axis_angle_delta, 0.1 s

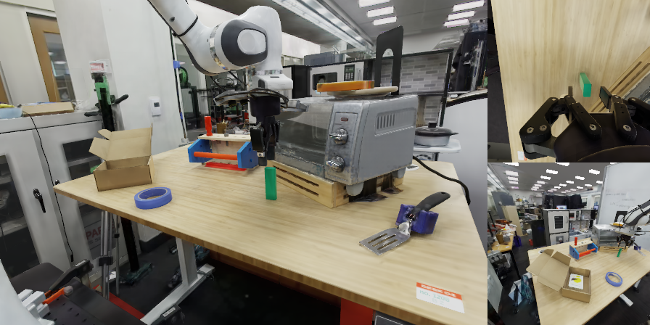R 556 -147 114, -2 1 -100, 100 7 -2, 48. Camera -18 -437 299, 81 51 -28, 51 -85 -7

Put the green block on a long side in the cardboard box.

position: 0.8 -0.5 -0.4; rotation: -0.58 -0.82 -0.04 1.1; gripper: 4.8
